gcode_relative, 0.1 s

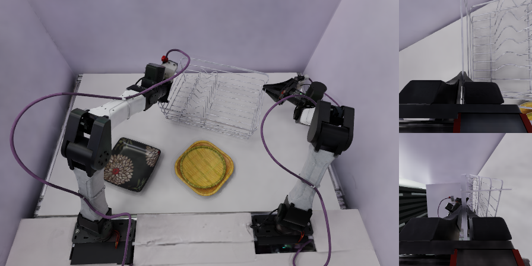R 521 -315 151, 72 69 -3, 0 -5 -100, 10. L 519 115 123, 77 -19 -61, -35 -92 -16, 3. Camera -123 2 852, 52 -3 -85, -3 -100 2

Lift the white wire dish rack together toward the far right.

T1 G91 G1 X0.1 Y-0.4 Z-1.1 A-0.3 B0.0 C-0.1 S32.7
T2 G91 G1 X1.0 Y-1.2 Z3.3 A-0.1 B-0.6 C0.0 S33.4
